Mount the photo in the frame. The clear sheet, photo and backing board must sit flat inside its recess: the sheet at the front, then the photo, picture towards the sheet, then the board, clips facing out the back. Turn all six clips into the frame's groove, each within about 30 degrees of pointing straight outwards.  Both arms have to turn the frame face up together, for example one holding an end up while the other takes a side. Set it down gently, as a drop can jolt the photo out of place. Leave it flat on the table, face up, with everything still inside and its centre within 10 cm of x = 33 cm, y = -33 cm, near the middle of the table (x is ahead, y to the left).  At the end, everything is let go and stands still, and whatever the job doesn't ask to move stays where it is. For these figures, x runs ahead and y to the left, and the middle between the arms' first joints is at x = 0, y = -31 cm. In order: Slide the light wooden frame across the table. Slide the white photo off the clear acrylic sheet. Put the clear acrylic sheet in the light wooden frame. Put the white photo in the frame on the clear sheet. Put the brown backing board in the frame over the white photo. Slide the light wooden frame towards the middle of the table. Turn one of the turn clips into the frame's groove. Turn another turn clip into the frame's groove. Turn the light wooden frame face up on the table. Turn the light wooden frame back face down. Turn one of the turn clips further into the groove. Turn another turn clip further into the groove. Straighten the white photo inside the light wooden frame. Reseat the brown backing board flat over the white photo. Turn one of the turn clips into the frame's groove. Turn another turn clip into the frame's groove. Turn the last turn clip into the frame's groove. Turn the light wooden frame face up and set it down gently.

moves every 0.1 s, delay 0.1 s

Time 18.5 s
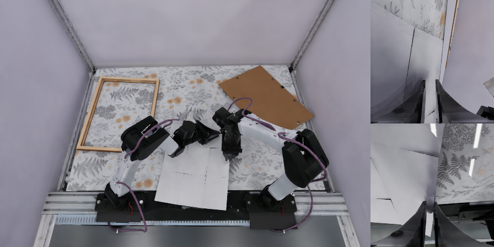C561 R542726332501600496599498487009 L536734368578533553527406519003

R498501506504499501492 L509462509510499485494
R502501508504501499492 L509459509510499485500
R505513508504501499492 L509459508509499486500
R508525507504501499492 L509459508509499486500
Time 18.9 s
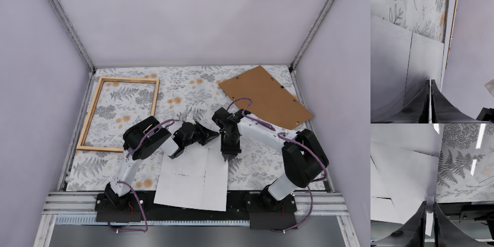C561 R542726332500600496599500488009 L536734368578531554525405518000

R508524507504501499516 L508461507508500486500
R511517507503503496516 L508461507508500487500
R512509508503505494515 L508460507508500487500
R516507507502506492500 L509460506509500487500
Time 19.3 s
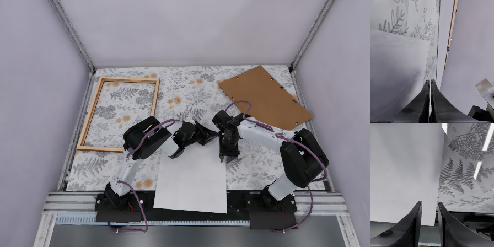C561 R539730333492600498599508493024 L536734368578530554524405518000

R518507505501507490500 L508462507509500488500
R519507504501507490500 L507465506508500489500
R518507503500507490500 L506470506507500491500
R517507503501506491500 L505475504506500493500
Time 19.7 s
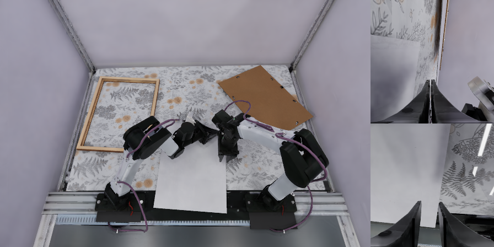C561 R540731333494600499600506492024 L537729370580523556518403514000

R514506502500505492500 L504480503505500495500
R511503500500503494500 L502487501503500497500
R506501500500502497500 L501492501
R503499499 L500497500
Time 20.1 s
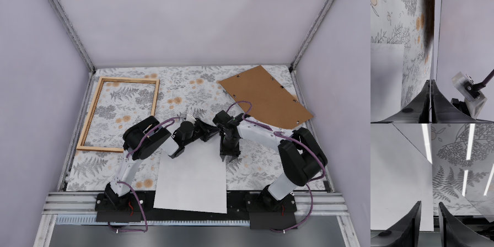C561 R543732334500600499599500488024 L538725370581517557514402511000

hold
L500503500
L500504500
L500504500
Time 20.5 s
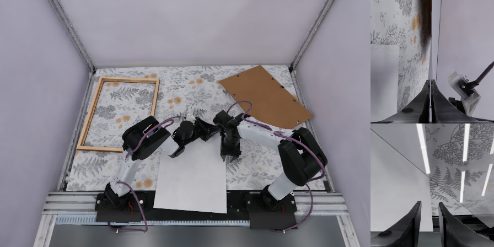C561 R543732333501600499599499488024 L538725370581517557513401511000

L499504500
L499504500
L500503500
L500503499
L500503499
L499503500
R498499501 L499508499497502504500
R498500502500499501500 L498513498495505508500
R498501503500498500506 L498517498493505511500
R498501505501498500506 L498517496492505512500
R498501506501498500508 L497516497492504513500
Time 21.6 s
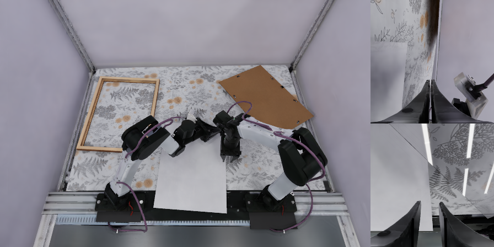C561 R543732333500600499599500488029 L538728370581525553520403516000

R498502507 L496518497492503514500
R498502507501497500506 L495519497491503515500
R498503508 L495519497491503516500
R497511508 L495515497493502512500
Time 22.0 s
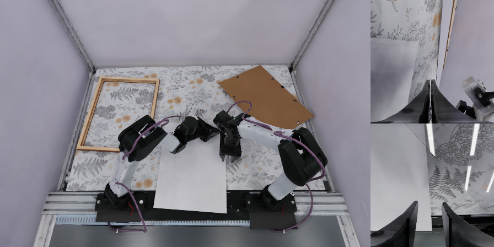C561 R544732334500600499599500489036 L538731369578538550531408523000

R497519508 L495511497496502509500
R497523508 L495509497498502505500
R498525506 L496506498499502504500
R498518506 L497503499
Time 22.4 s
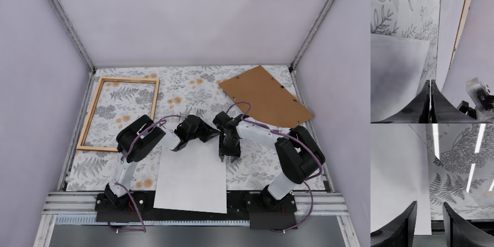C561 R544736334500600498599499490036 L537733369576545548537411526000

R497512506 L497502500
R497508506
R498507505 L499498500
R499507504 L500497500
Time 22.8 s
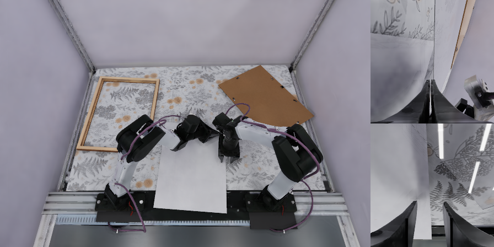C561 R543738335500600500599500490036 L537733369575546547538411525000

R499507503
R500506502 L499505498
R500504502 L499508498
R500501501 L498507498
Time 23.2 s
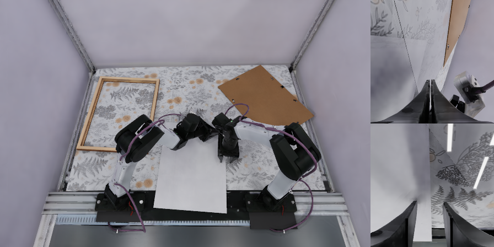C561 R543739335500600499600500491036 L537732369576545547537411524000

L498507498
L498507498
L498507498
L498507499
R501500501500500500464 L498507499
R501500501500500500464 L499507499
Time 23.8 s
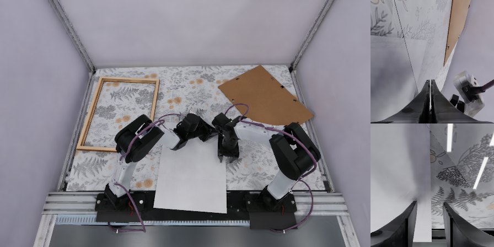C561 R543739335499600500600501491026 L537732369576545547537411524000

R501500500500500499475 L499506499
R502500500500500499492 L499506499
R502500500500500499492 L499506499
R503500500500501499492 L499506499
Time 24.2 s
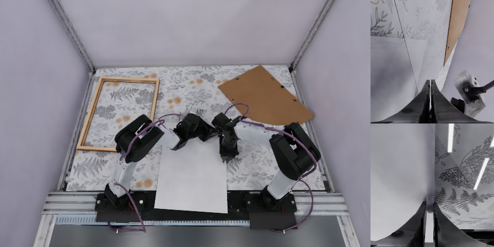C561 R542739336499600500600501491009 L537732369576545547538411524000

R503495500 L497502497500499500519
R504490501 L496497496500499499519
R509489504 L495493494501500498537
R513488507 L496487495502500496521
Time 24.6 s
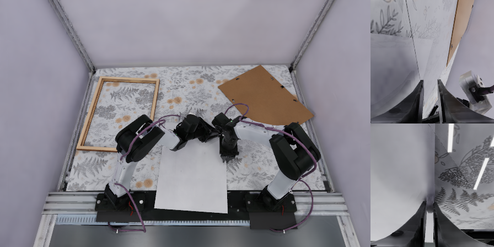C561 R543739336499600499600501491009 L536735368575547546539412526023

R516488510 L498479496504500495535
R515487513 L498476495504500494521
R508482512 L498479496503500495515
R502477511 L499488496
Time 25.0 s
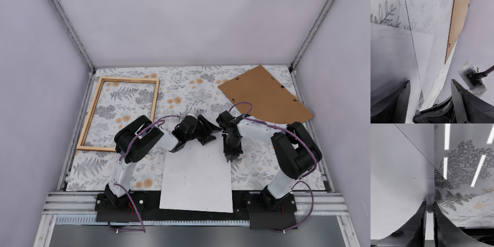C561 R548738337501600496600498491009 L535732367577543547536410523058

R496472509503500501492 L502489499
R494469508504500502492 L502490499
R494468508505500502492 L503491500
R493468507505501503492 L503492500
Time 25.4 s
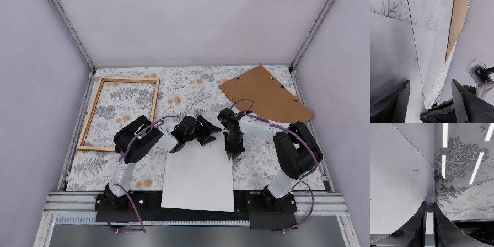C561 R549734337502600495600497492009 L535732367577543547536410523058

R494473507505501503492 L503493500
R494478507504501503492 L503494499
R493482506504501503492 L502495499
R493484506504501503492 L502496499
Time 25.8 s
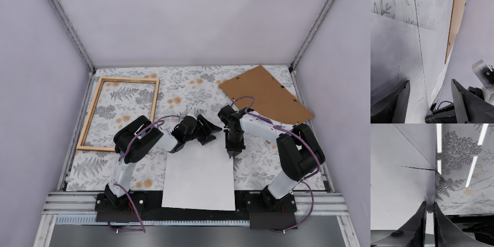C561 R549731338503600496600497492009 L535731367577541548535409522058

R493485506504501503492 L502496499
R493485506504501503492 L502496499
R494486505504501503492 L501497499
R494489505504501503492 L500498500
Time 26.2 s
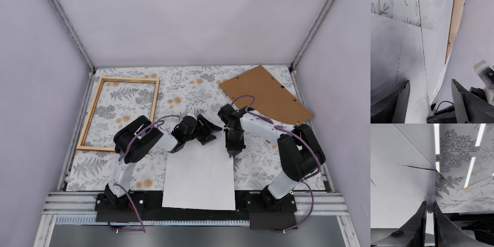C561 R549729338503600496600497491009 L535731367578540548534408522058

R494494505503501503492 L500499499
R495499504502501502492
R495501504 L499502498
R495501503 L499502499
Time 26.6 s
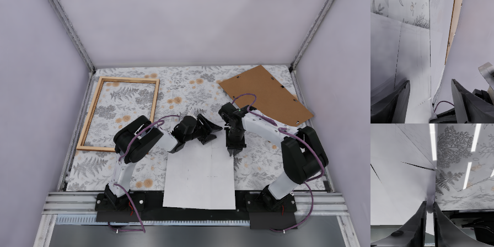C561 R548727338502600498600498491009 L536730368578539549533408522058

R496501503 L499502499
R497501503 L499502499
R497501503 L499502499
R497501503
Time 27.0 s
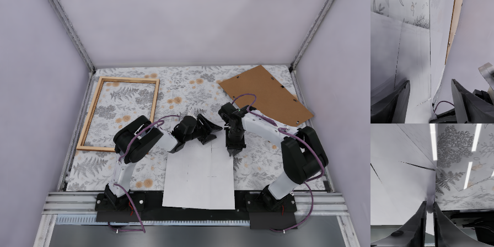C561 R548727338502600498600498490009 L536730368578540548533408522058

R497501503
R497501503
R498501503
R498501503
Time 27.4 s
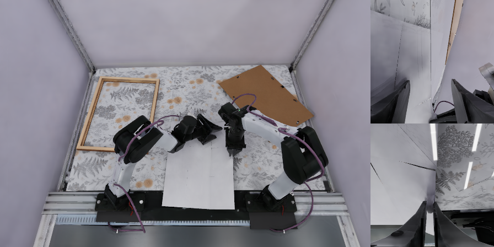C561 R548727338501600498600499490009 L535730368577540549534408522058

R498501502
R498501502
R498501502
R498501502
R499501502
R499501502
R499501502
R499501502
R499501502
R499501502
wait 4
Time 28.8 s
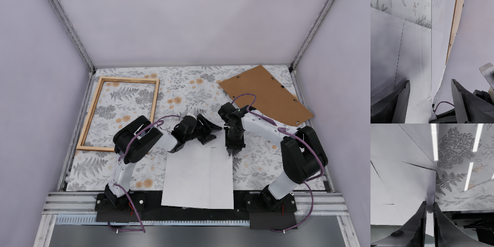C561 R547727339501600498600499490009 L535730368577540549534409522058

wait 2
L500498504502501497500
L501496509504501494500
L501495513506502490505
L503494515508503487505
R502500496 L511492520509502487506
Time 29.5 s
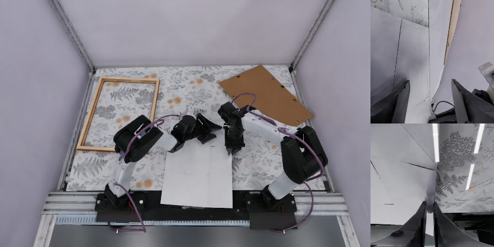C561 R547727340500600501600500490009 L535730369580535548529407520061

R503500495 L518490525509501487500
R502500494 L525488528509499489500
R502500493 L527488528508498491500
R502500492497499500492 L518492519506498494500
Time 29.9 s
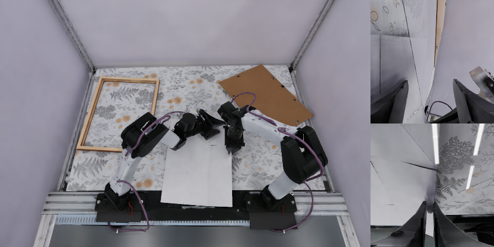C561 R547727341501600502600500490009 L541727375584524548520403514063

R503500492497499500492 L511494513504498495500
R503500492496500499492 L505495507503498496500
R504500492497500499492 L504494507503497496500
R503500493497500499492 L503494507504497496484
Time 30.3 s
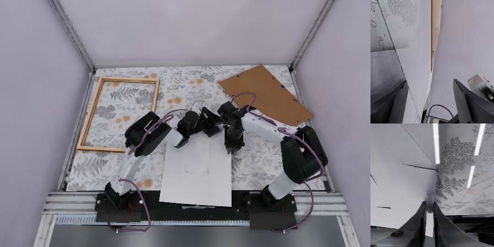C561 R547727341500600502600500490009 L543727377585523548519403514063

R503500494 L502494506504497496484
R503500494 L501493505504498496472
R504500495 L500488505505498495483
R504500496 L499486505505498495472
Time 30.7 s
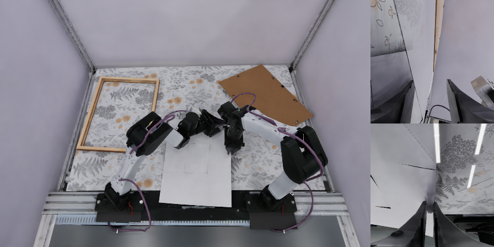C561 R546727340499600500600501490009 L544729377584524548519403514033

R504500497 L498486504505498495483
R504500498 L498485504506498494472
R503500499 L497484504506498494482
R503501499 L497483503506498494490
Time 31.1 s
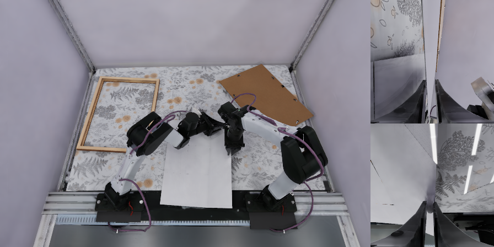C561 R546727339499600499600501490009 L544728377585520549517402512003

R503501499 L496490502504498496500
R503501499 L496495502502498498500
R503501499 L495497502
R502501499 L495497502
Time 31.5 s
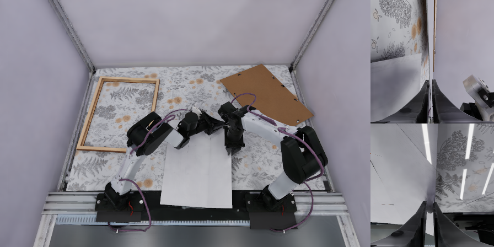C561 R547727339499600499600500490009 L544726377585518549515402510003

R502501499 L495497502
L496497502
L497496502
L498496502
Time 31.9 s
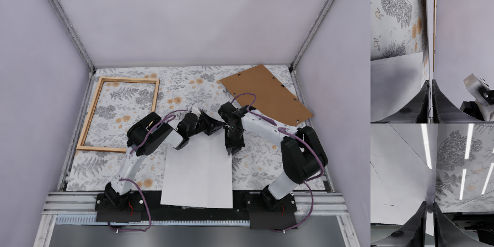C561 R547727339500600500600500490009 L543727377585518549515402510002

L499496502
L499496502
L500496502
L500496502
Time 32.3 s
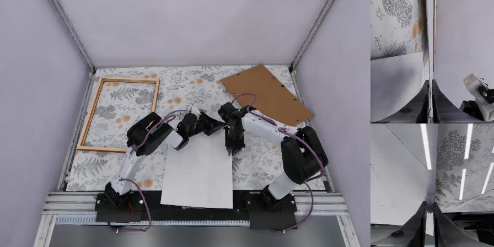C561 R547727339501600500599499490009 L543727377585518550515402510002

L500496501
L500496501
L500496501
L500496501
L500497501
L500497501
L500497501
L500497501
R495510498 L500497501
R490520496 L500497501
R491519496500500501514 L500497501
R492513497499500500514 L500497501
R495508496497500500513 L500497501
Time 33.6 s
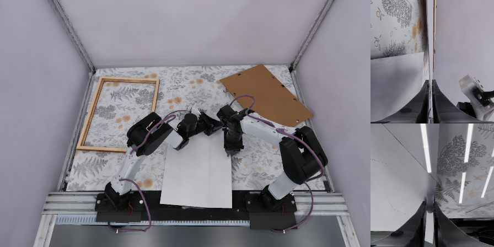C561 R546731338500600501600500491021 L543727377585518550515402510002

R496506499 L500497501
R498506500 L500498500
R498506501
R498505501
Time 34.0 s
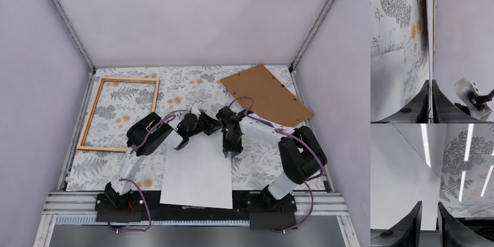C561 R546731338500600500600500491022 L543726377585517550514402510002

R498486499
R499467497
R500450495
R500437495
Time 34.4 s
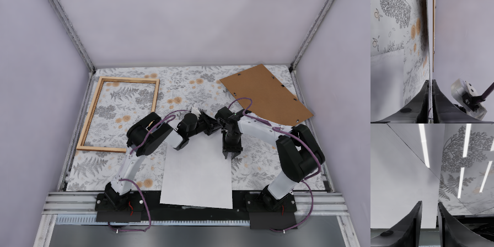C561 R545729337501600497600499491022 L543726377585517550514402510002

R502432492
R505434488
R528442490503496499500 L484486492498501503498
R550450495506493499500 L467472485496502507498
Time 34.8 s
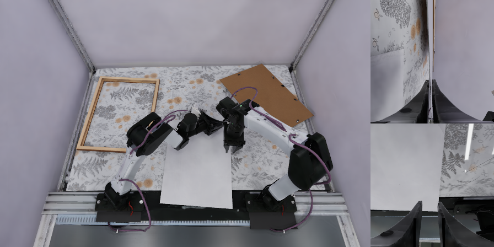C561 R544711337499600501600501491022 L543726377585517551514402510002

R569454500510489499505 L455460480495503510498
R578456505513486498505 L451457481494505512498
R575459506514482497506 L457466481493507512499
R571461507514480496500 L464472478492510512499
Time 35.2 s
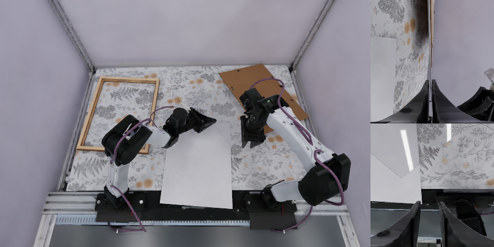C561 R564700338497599511600504496027 L527710374580527554523404513002

R566462508514479497500 L470477476491512511499
R561463507514479497500 L471478475490513511499
R540472504510481498500 L472477477490513510499
R520481501507484499500 L474473479491512509499
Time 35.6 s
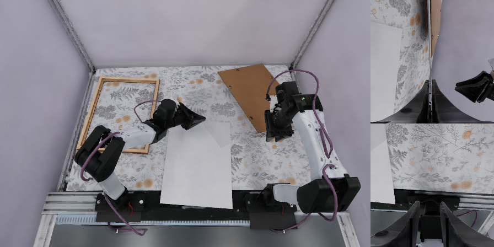C561 R584691340498598521600501505028 L515702370578539549534408519002

R504488500504488499500 L475472482492513510499
R500490499504492500500 L475471482492513510499
R501490500504495500500 L473471482492513510499
R501490501504496500500 L472470481492512510499
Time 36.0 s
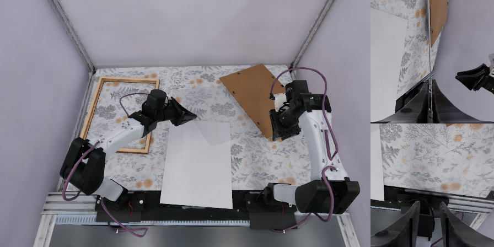C561 R585690340496598521599500514028 L506692368575549544543413523002

R501491501504498500500 L465464479494508507499
R501493501503499500500 L458458477496504504499
R501496500 L450459477499496498499
L446459479502489492499
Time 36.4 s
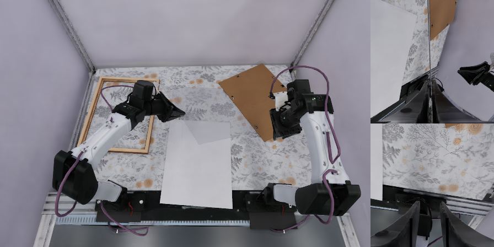C561 R585688340496597525598500518028 L491682365570555545548417527002

L444477482503484491499
L444501484500481492499
L444519489496479493499
L444523496496477494499
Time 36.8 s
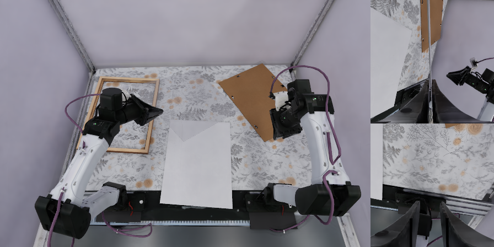C561 R585687340496597525598500518028 L468676360557546568534411531002

L443519499499476494499
L442515500501476494499
L441514500502476494499
L441512501503476494499
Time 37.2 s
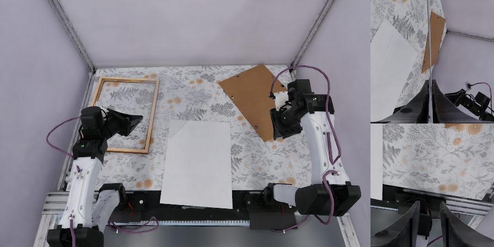C561 R585687340496597525598500518028 L446681359533543584521410538002

L443512500504478494499
L445511499505480493499
L448512501505484495499
L450512503505487496499
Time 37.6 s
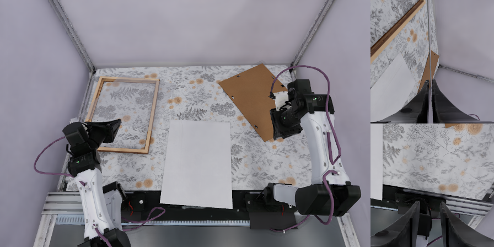C561 R585687340496597525598500518028 L424687357505539592506408539002

L458513507505496500499
L464515510505503504499
L481511510504508504499
L496504508504511504499
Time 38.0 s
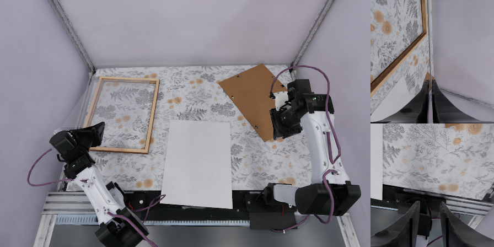C561 R585688340496597524598500518028 L411692359495540592502408540002

L507497505504511503499
L510492504505511502499
L509494504504509501499
L509496504503509500499
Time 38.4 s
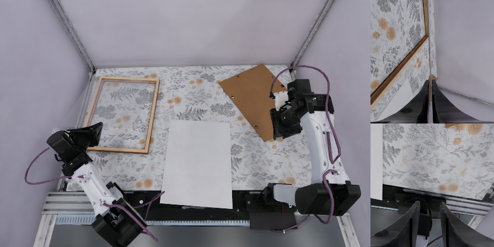C561 R585688340496597524598500518028 L411692359498537593506407537002

L508497503502508499499
L507498502501506499499
L505498501501504499499
L503496501
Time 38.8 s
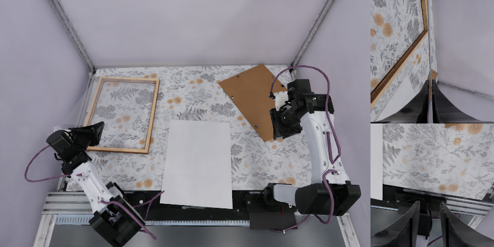C561 R585688340496597524598500518028 L413692360504536593507407536002

L500497500
L499498500
L498498500
hold
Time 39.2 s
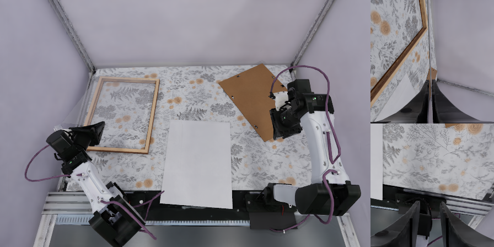C561 R585688340496597524598500518028 L413692360505536593508407535002

L499498500
hold
hold
hold
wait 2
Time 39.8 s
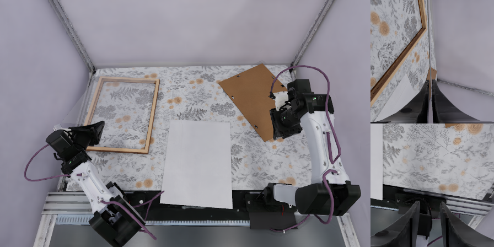C561 R585688340496597524598500518028 L413691360504535593508407535002

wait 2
L499507501
L498511502499499501499
L497516503
L495520504
L496525503
L498528501
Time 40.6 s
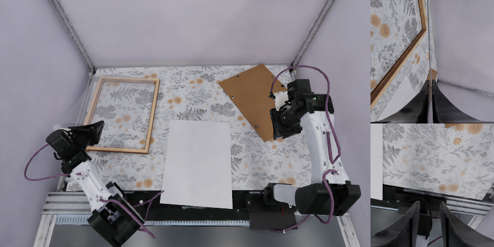C561 R585688340496597524598500518028 L412693361504536593508407535002

L499528500
L499526500
L499520501
L499515500
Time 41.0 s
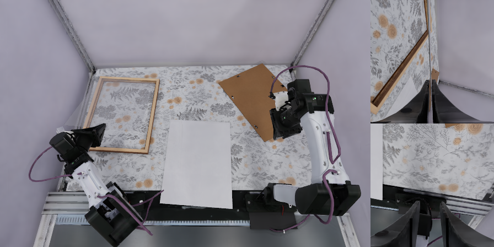C561 R585688340496597524598500517028 L412699361504536593507407536002

L501510500501500502499
L504510499501501502499
L506511499500503501499
L508512498500504501499
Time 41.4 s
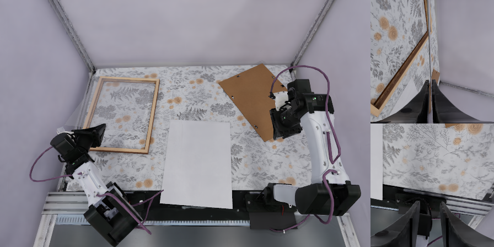C561 R585688340496597524598500517028 L412699361504535593509407535002

L507511498500503501499
L507510498
L504514499499503498499
L501518500499503495499
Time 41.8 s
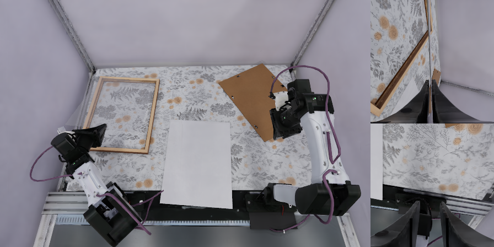C561 R585688340496597524598500517028 L412699361504535593510407535002

L498522500499502493499
L498522500499502492499
L500516498500502494499
L502510498501502496499
